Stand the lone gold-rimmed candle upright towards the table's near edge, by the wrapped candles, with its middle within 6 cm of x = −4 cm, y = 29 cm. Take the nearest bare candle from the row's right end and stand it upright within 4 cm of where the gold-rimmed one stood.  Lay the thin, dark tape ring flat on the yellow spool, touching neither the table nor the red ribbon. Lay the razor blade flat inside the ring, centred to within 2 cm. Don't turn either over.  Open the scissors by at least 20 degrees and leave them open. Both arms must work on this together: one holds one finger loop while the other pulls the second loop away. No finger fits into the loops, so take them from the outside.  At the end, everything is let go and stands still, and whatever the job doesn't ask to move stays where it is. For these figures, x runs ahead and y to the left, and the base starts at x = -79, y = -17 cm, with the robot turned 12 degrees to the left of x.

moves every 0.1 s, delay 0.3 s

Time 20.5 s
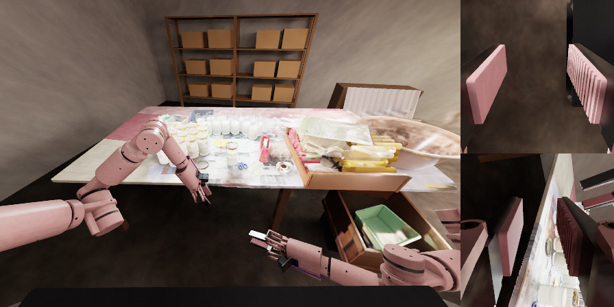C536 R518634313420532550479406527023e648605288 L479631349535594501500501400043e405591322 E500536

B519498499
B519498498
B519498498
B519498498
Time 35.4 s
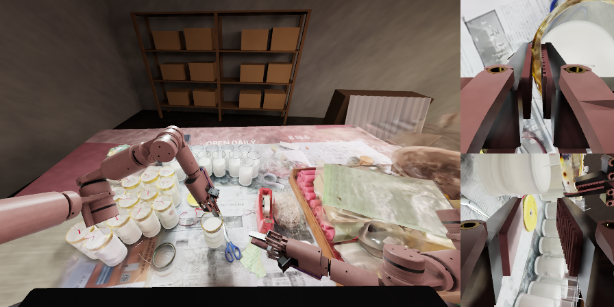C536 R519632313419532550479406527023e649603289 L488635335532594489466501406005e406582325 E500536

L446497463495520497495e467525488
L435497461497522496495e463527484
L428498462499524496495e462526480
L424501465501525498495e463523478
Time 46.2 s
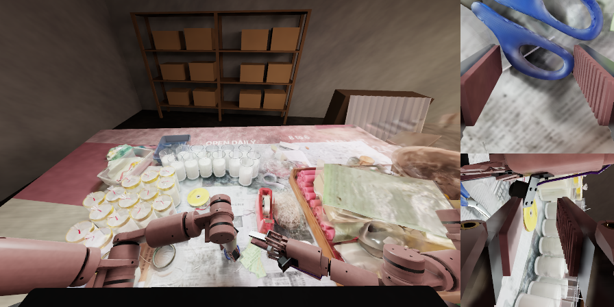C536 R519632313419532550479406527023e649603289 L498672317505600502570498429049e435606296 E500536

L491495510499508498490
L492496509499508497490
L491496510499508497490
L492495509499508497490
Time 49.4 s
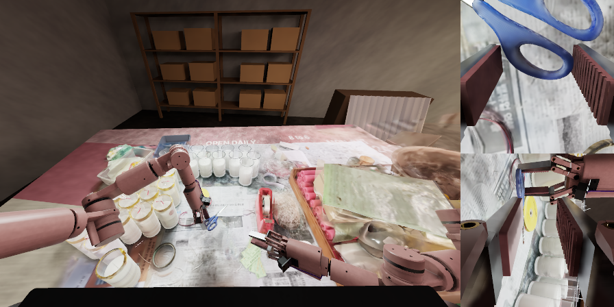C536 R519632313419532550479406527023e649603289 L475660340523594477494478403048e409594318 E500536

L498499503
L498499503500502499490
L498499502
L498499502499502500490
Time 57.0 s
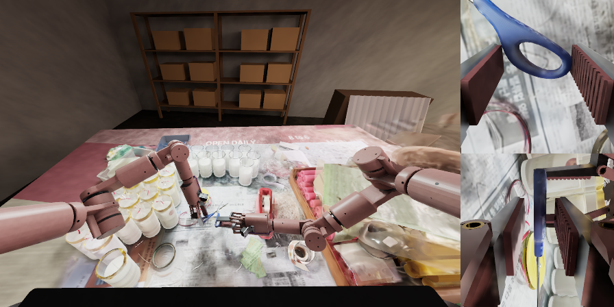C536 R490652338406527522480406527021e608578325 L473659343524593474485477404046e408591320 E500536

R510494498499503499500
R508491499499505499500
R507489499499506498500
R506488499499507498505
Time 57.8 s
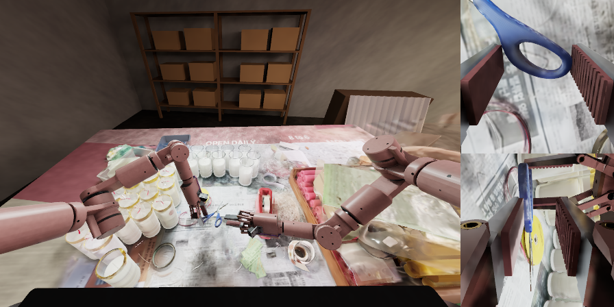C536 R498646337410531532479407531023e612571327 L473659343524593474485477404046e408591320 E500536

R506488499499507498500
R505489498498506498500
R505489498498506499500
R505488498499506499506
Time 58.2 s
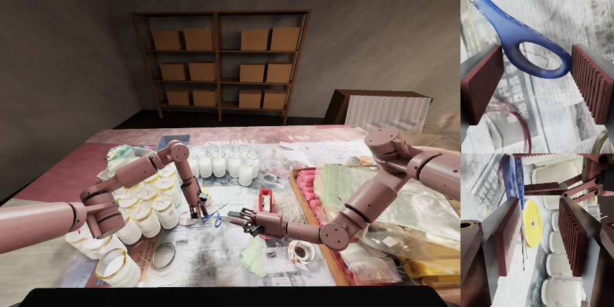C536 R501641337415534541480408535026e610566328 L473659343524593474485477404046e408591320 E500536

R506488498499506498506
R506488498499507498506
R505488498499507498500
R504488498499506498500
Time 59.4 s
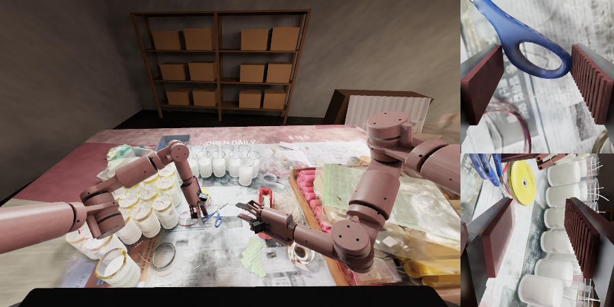C536 R509627335434544561484412545036e599558329 L473659343524593474485477404046e408591320 E500536

hold
L502501497500498501490
L504502495500496502490
L507504493501494502490
L508505491502492503490
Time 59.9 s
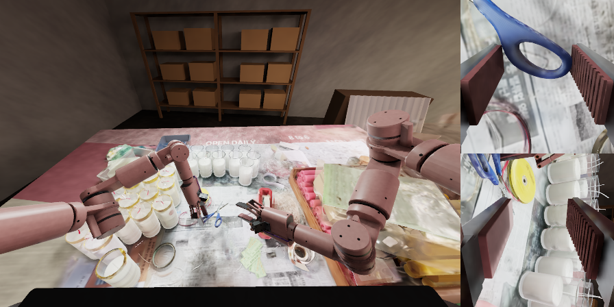C536 R509626335435544561484412545037e598558329 L473658343524593474486477404046e408591320 E500536

L508505489501492503490
L509505490501492502490
L509505490501492503490
L508505490501492503490
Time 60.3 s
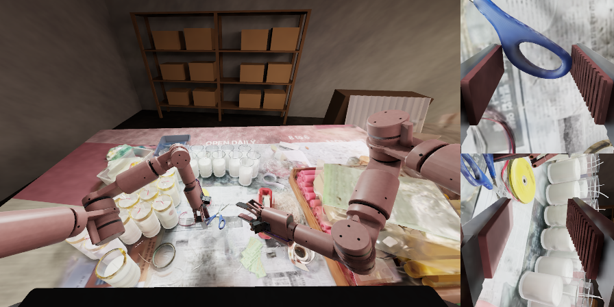C536 R509626335435544561484412545037e598558329 L476660340524595478497478402046e409594318 E500536

L509504490501492502490
L509505490501492503490
L508505490501492503490
L509504490502492503490
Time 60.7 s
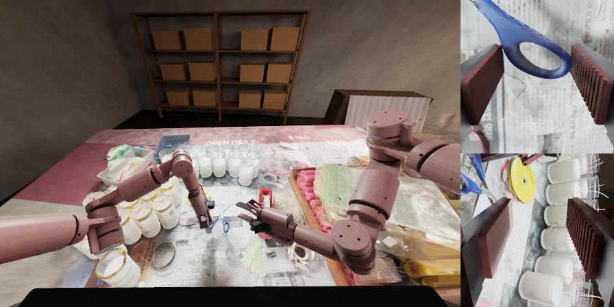C536 R509626335435544561484412545037e598558329 L480661337522596482510480403046e411598315 E500536

L509505490502492503490
L509505489501492502490
L508505490501492502490
L508505490501492503490
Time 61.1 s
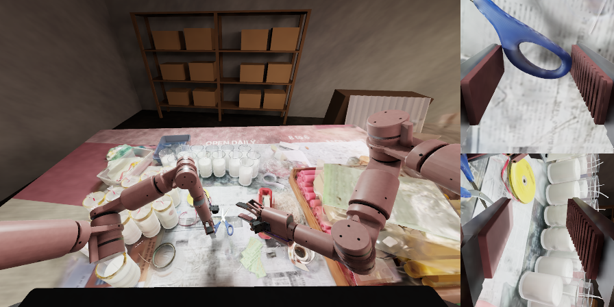C536 R509626335435544561484412545037e598558329 L483663333520597487524483404046e415601311 E500536

L509504490501492503490
L510504490501492503490
L509505490501492503490
L509504490501492503490
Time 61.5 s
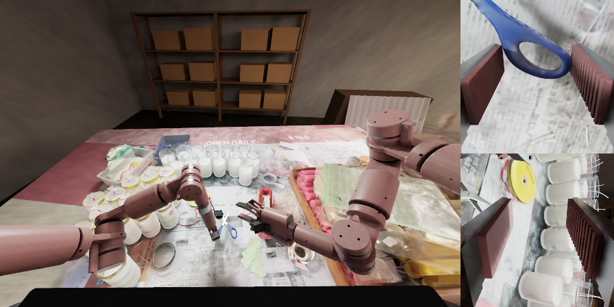C536 R509626335435544561484412545037e598558329 L487665329517598492536486408046e419604308 E500536

L509504490501492503490
L509504490501493502490
L508505490501492502490
L508505490502492503490
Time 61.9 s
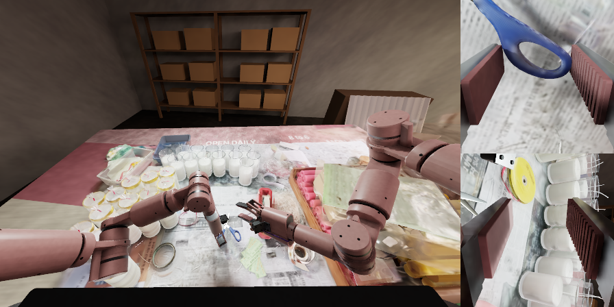C536 R509626335435544561484412545037e598558329 L491667325514599495549489413046e424605304 E500536

L509504489502492503490
L510504489501492503490
L509505490501492503490
L509504490501492503490
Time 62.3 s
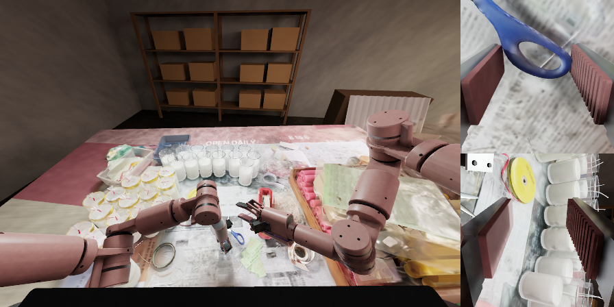C536 R509626335435544561484412545037e598558329 L494669321510599499559493420046e429606300 E500536

L509504490501492503490
L509504491501492502490
L507505492501493502490
L506505493501495502490
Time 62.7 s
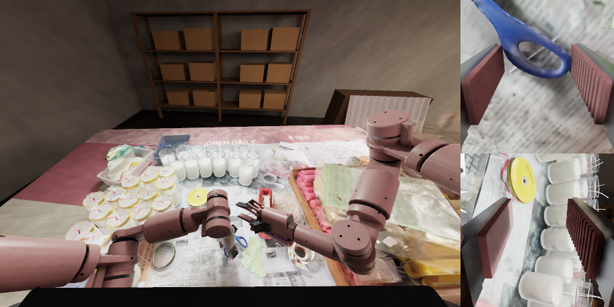C536 R509626335435544561484412545037e598558329 L498671317505600501570497428046e435605297 E500536

L504505496
L501507498
L500506499
L500505500
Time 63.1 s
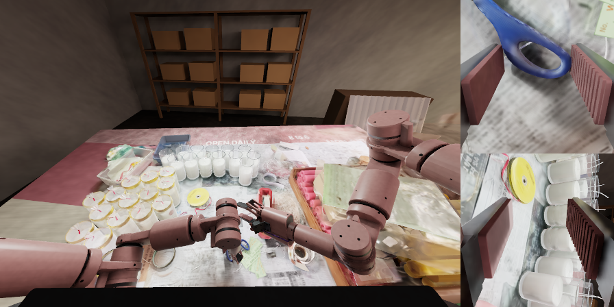C536 R509626335435544561484412545037e598558329 L501673314502600503576500435046e439605294 E500536

L500503501
hold
L499500500500500500514
L499500500500500500509
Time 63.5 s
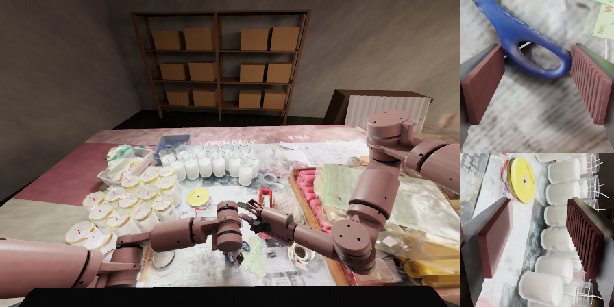C536 R509626335435544561484412545037e598558329 L501675314502600503576500435045e439605293 E500536

L500501500500500500506
hold
hold
hold
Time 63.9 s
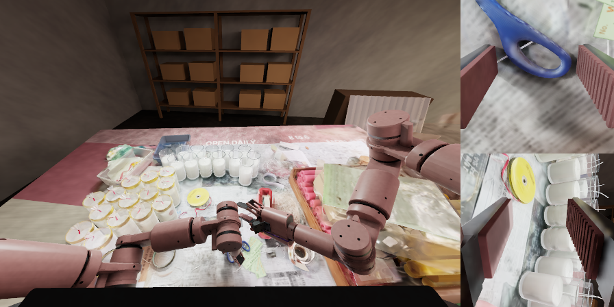C536 R509626335435544561484412545037e598558329 L501675314502600503576500435054e439605293 E500536

L500496500
L500492500
L500489500
L501488500
L501487500500499500493
L500486500500499500493
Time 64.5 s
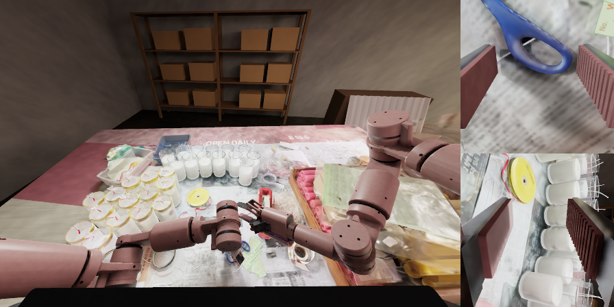C536 R509626335435544561484412545037e598558329 L500673314502600503576501435054e439605293 E500536

L501488500500500500488
L501491500500500500492
L501495500500500500495e499496506
Le498498506
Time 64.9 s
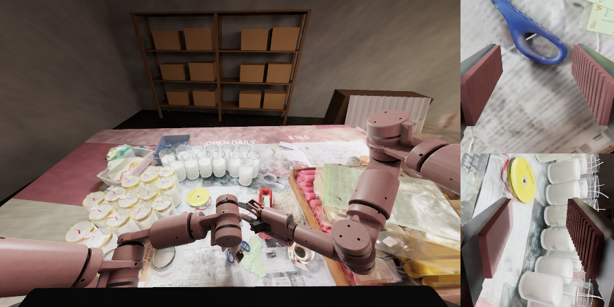C536 R509626335435544561484412545037e598558329 L500668314502600503576501435047e440603294 E500536

L499500502
hold
hold
hold
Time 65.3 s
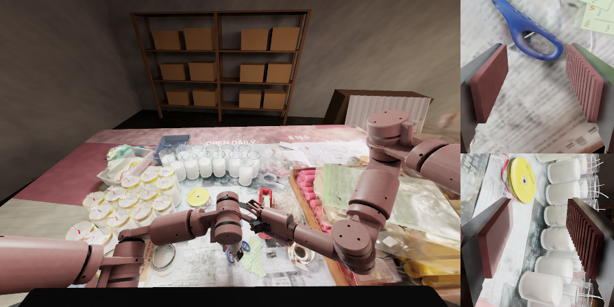C536 R509626335435544561484412545037e598558329 L501666313502600503576501435040e440602295 E500536

L499500501501499500500e499502499
L496501504502496499500e496507496
L492502508504492499500e493512492
L486503511506487498500e491517487
L481502513508483497500e488522482
L473502513508479498500e487524477
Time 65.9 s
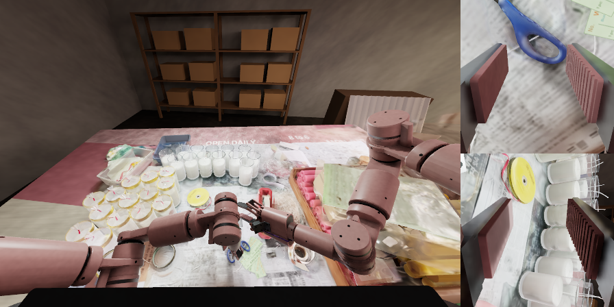C536 R509626335435544561484412545037e598558329 L500666315502600506579502438040e439604294 E500536

L466501512508476497500e486524474
L460500510508473497500e484524471
L452500507507470497500e484522469
L446500502506469497500e483520467
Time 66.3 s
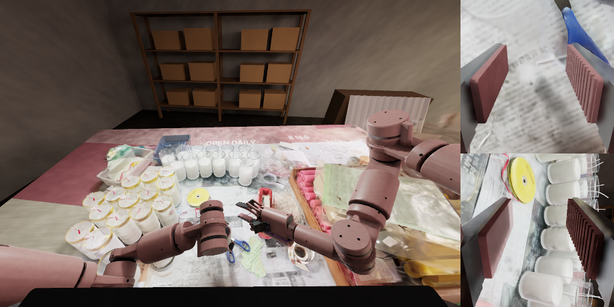C536 R509626335435544561484412545037e598558329 L490666322503598519593505463040e434612286 E500536

L442500497505469498500e484517467
L443500492504470499500e486514469
L446501489503473499500e487511472
L453501488503477500500e489508476
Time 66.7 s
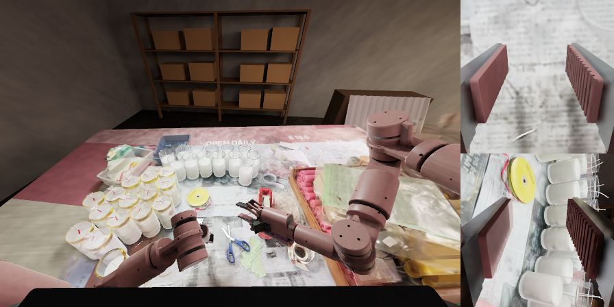C536 R509626335435544561484412545037e598558329 L469665325496595529600502508040e428621273 E500536

L464501489502482500500e492505482
L479500492500490500500e496503489
L491500496500496500500e499501496
L498500500
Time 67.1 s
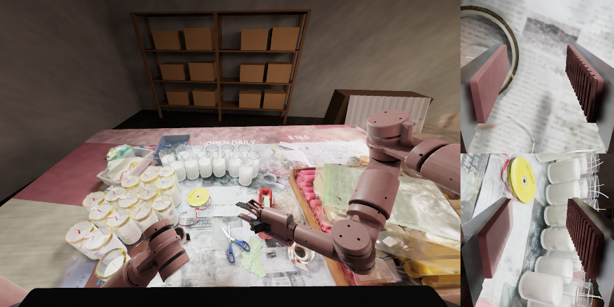C536 R509626335435544561484412545037e598558329 L447665321485594531590500545040e423626263 E500536

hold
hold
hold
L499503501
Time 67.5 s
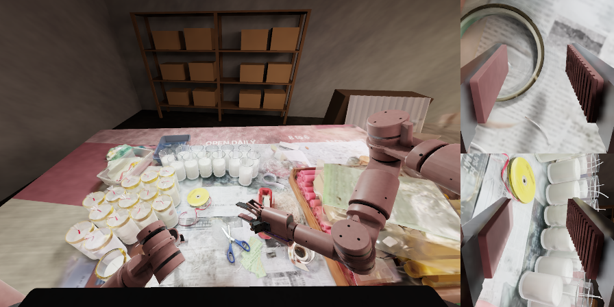C536 R509626335435544561484412545037e598558329 L444665319483594530587500550040e422626260 E500536

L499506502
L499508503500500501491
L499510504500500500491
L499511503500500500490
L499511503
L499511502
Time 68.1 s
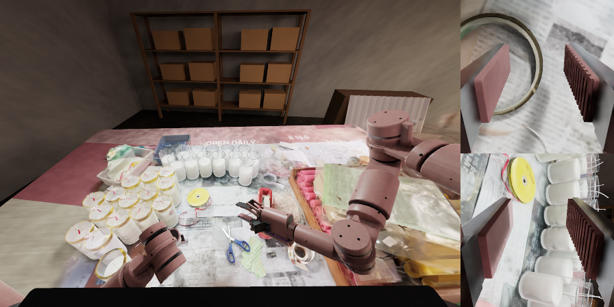C536 R509626335435544561484412545037e598558329 L444667321483594531587500550035e421627260 E500536

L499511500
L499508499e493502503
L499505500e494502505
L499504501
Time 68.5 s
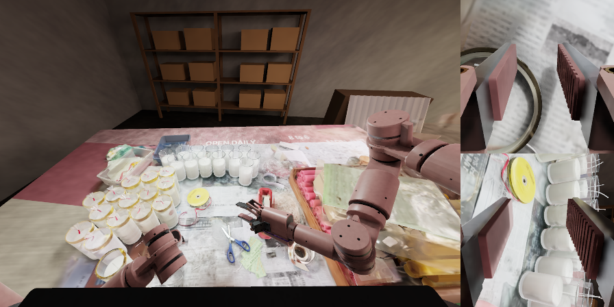C536 R509626335435544561484412545037e598558329 L443672322483594531587500550028e419627259 E500536

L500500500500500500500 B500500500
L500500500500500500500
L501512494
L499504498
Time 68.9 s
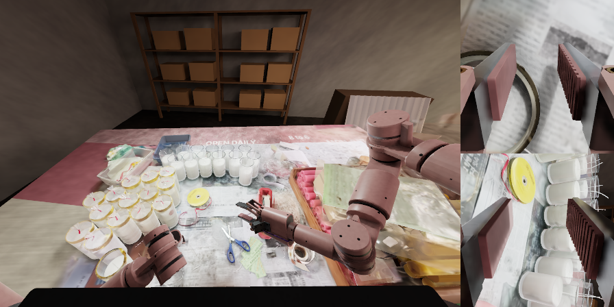C536 R509626335435544561484412545037e598558329 L443671323483593532587499550029e418627260 E500536

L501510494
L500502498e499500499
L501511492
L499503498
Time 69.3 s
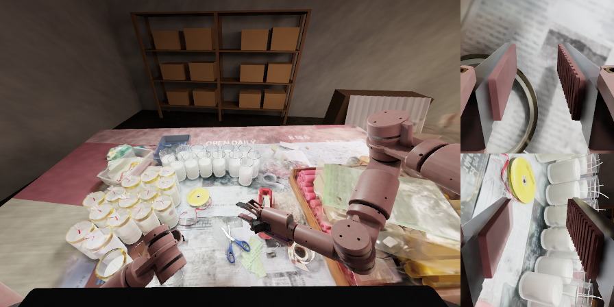C536 R509626335435544561484412545037e598558329 L443671323483593532587499549029e418627260 E500536

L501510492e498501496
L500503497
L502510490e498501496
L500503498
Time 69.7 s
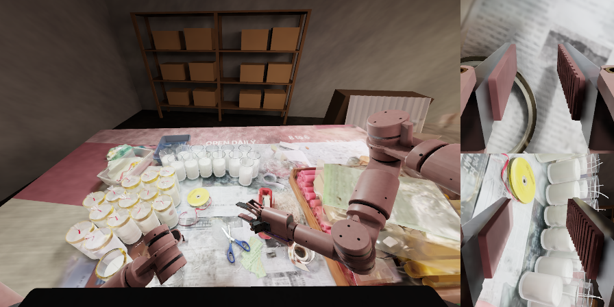C536 R509626335435544561484412545037e598558329 L443671324483593532587499549029e418627260 E500536

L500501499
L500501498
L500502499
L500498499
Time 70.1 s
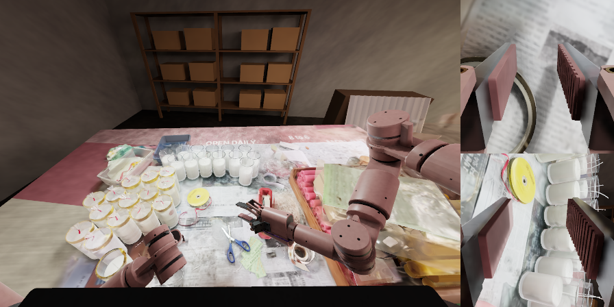C536 R509626335435544561484412545037e598558329 L443672323483593532587499549029e418627260 E500536

L500495499
L500493498
L500490498
L502492496499500499500
L503495494498500499500
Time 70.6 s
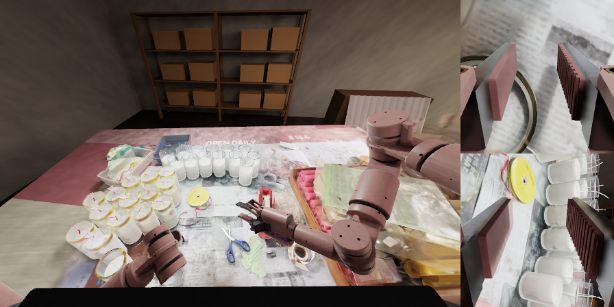C536 R509626335435544561484412545037e598558329 L443671322483594531587500550029e418627260 E500536

L503497494498499499500
L503498495
L503498495499500499500e500500503
L502498495498500499500e499500504
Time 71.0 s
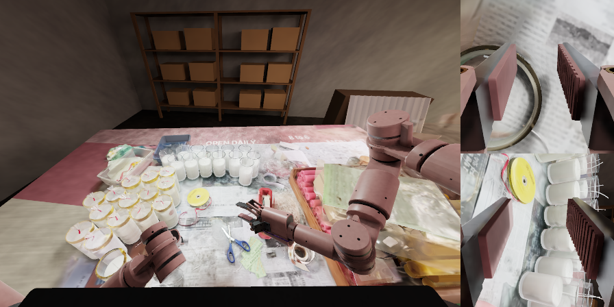C536 R509626335435544561484412545037e598558329 L444669320483594529587500550029e420627260 E500536

L502498496
L502498497
L501499497499500499500
L501499497
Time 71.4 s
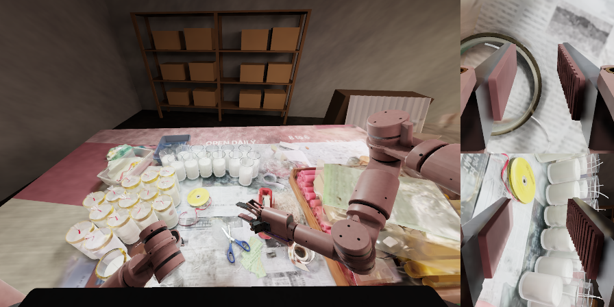C536 R509626335435544561484412545037e598558329 L445668318484595527586500550029e421626261 E500536

L501499497
L501499497499499499500
L501499497
L502499497
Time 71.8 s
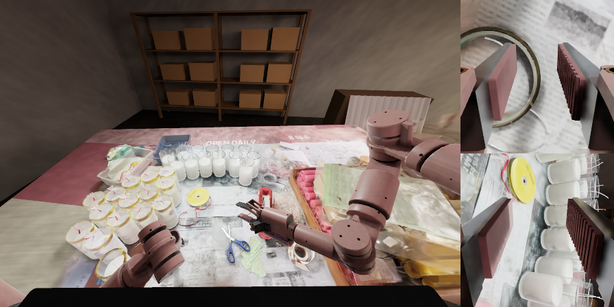C536 R509626335435544561484412545037e598558329 L446667317485595526586500550029e421626261 E500536

L501499497499500500500
L501499498
L501499498
L501499498499500499500
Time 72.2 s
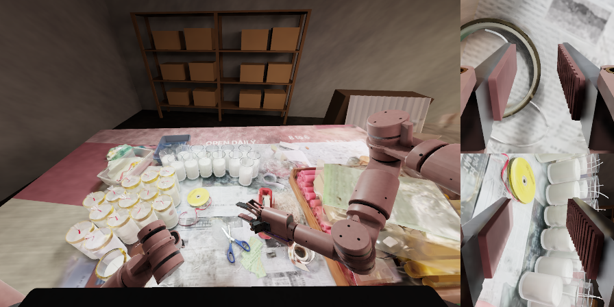C536 R509626335435544561484412545037e598558329 L446667315486596525586500551029e422626260 E500536

L501499497
L501499497
L501499498
hold
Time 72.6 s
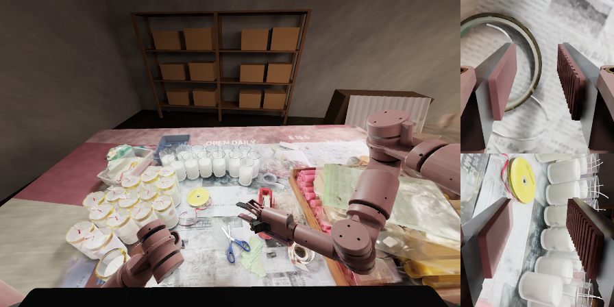C536 R509626335435544561484412545037e598558329 L447666314486596523586500551029e423626260 E500536

hold
hold
hold
L500504500
